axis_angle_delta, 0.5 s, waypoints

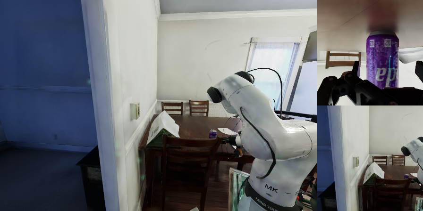R 571 195 62, 40 82 -39, -90 44 0, 88. Camera -464 152 570, 80 55 -22, 57 -82 2

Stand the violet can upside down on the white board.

position: 2.8 5.2 -2.2; rotation: -0.69 0.71 0.16 1.2; gripper: 8.4
